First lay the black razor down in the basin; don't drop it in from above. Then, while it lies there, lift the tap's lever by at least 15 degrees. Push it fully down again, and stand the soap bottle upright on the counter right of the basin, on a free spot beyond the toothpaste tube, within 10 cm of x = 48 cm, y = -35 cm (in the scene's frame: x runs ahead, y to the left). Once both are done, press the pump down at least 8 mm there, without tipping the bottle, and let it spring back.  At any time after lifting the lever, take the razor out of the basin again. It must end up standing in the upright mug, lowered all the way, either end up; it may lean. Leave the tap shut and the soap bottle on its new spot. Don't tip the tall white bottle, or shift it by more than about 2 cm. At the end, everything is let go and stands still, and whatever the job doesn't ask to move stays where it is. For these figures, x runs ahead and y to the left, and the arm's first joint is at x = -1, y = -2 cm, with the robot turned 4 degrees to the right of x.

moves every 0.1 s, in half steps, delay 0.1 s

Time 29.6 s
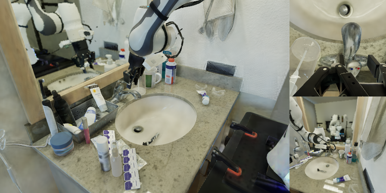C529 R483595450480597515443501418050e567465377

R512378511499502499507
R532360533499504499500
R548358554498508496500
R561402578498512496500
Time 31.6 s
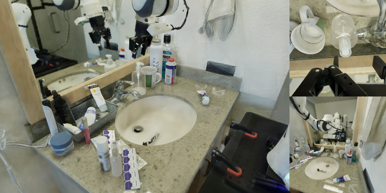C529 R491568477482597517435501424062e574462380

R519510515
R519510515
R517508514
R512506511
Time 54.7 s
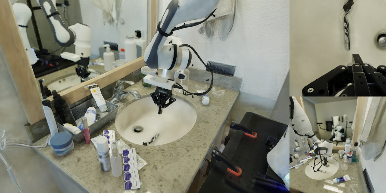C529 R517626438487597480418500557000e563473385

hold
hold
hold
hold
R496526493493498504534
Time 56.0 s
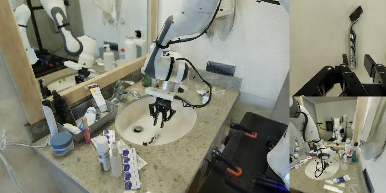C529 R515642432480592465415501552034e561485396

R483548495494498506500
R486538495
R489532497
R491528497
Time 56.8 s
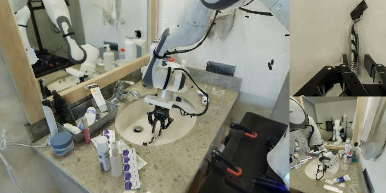C529 R513652430478590461414501551034e559494401

R499518501
R497514503
R497510503
R497508503
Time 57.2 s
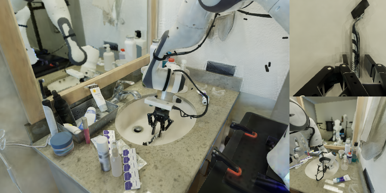C529 R513654430478589461414501551034e558496402

R497506500
R497506500
R500506500
R500506503
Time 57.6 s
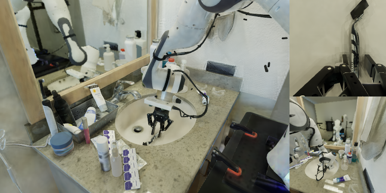C529 R512654430478589461414501551034e558496402

R501504501
hold
hold
hold
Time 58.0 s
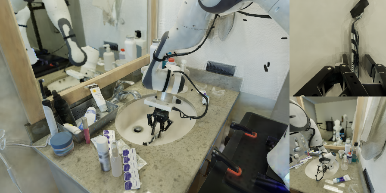C529 R512655430478590462414500551034e558496402

hold
hold
R501500499500500500466
R501500499500500500466
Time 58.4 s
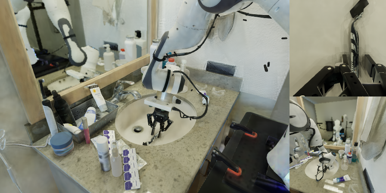C529 R512655430478590462414500551033e558496402

R501500499500500500468
R501500499501500499478
R501500499501500499485
R501500499500500500486
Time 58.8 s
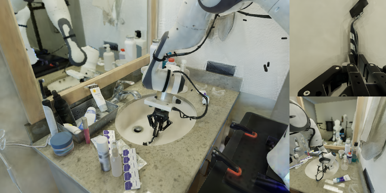C529 R512655430478590462414500551014e559495402

R501500499500500500486
R503500497
R501500499
R501498499
R503498497
R504462498501498499490
R504426498503496497490
R510382498514492491490
R516346498524486487490
R521324495532484481490
R518360487524490484490
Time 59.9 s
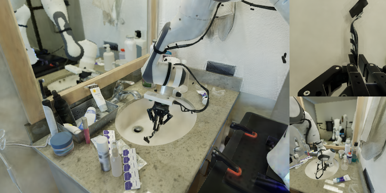C529 R512644432481593468412498547014e560487397

R522362483525490483490
R529362489528490482490
R534352502534488480490
R526338511536486482490
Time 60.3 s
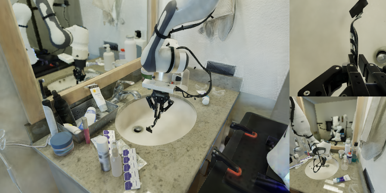C529 R514625432490598480408498539014e563472383

R517330517538486484490
R512332528538486486490
R509338539539486488490
R505346552538488489490
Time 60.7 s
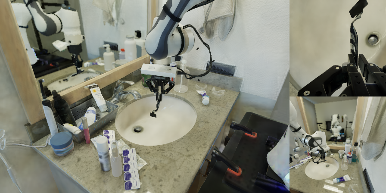C529 R515603437499600500404499528014e571460370

R504354562538488489490
R500364575538488489490
R499370585538488489490
R496390591535490489490
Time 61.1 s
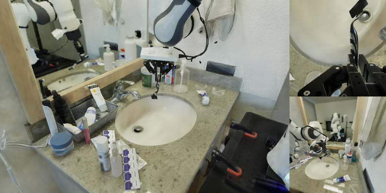C529 R514585446502598519402498519014e580454365

R495408595531494491490
R493424596531494491490
R491440599530496492490
R487452606530496492490
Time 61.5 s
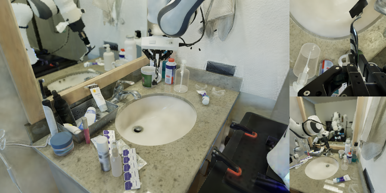C529 R513571460502593535401498510014e583452364

R481462612531494494490
R483474592524498495490
R482482597524498495490
R482484599524498495490
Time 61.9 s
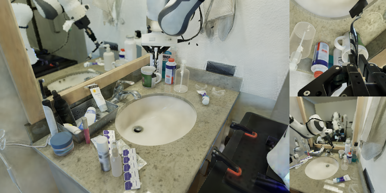C529 R511567471501589545400498506014e580454366

R484482606525496494490
R488484599523496494490
R488484591521498495490
R487484579518498495490
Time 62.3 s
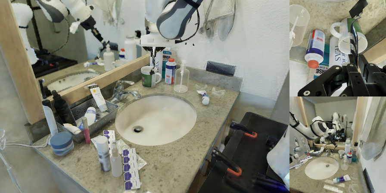C529 R510567481500585552400498503014e575457368

R489482572517496494490
R490482565515498495490
R491480558514498494490
R493480554513498495490
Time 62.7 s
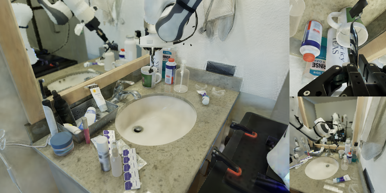C529 R508567487500583556400498502014e571459370

R494480550513498495490
R494480550513496495490
R495482548513496495490
R495482543510498496490
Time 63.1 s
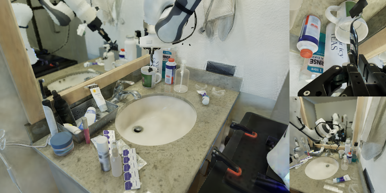C529 R508567491499581558400498501014e569461371

R498482537510498496490
R498480531508498494490
R498480528507498496490
R496480527507500496490
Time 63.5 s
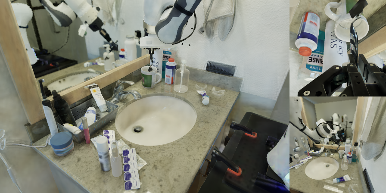C529 R508567492499581559400499500014e568462372

R498482526507500496490
R500484523507500496490
R502492516
R502496507
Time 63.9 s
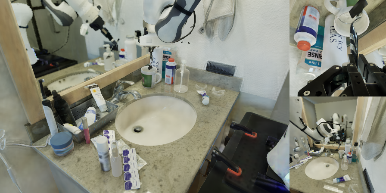C529 R507565495499579561400500499014e568462372

hold
hold
R500500494
R500500494
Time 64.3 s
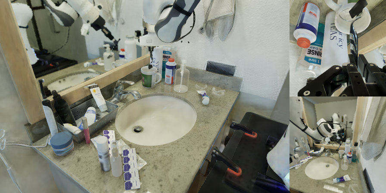C529 R507565496500578562400501499014e567463372

R500500494
R501500496
hold
hold
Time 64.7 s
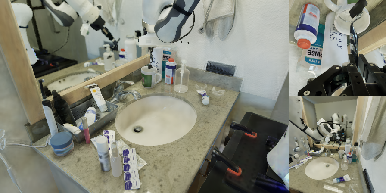C529 R507565496500578562400501500014e567463372

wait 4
R500498511513500501490
R501498528526500502490
R498500542540500505490
R493508551547498506490
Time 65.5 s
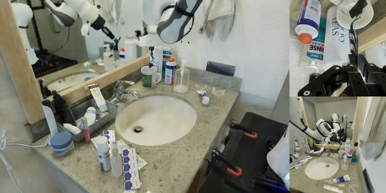C529 R508563498501574568400501501014e564465370

R491542544544498506490
R488570538538496503490
R486596526527496501490
R489604517516496498490
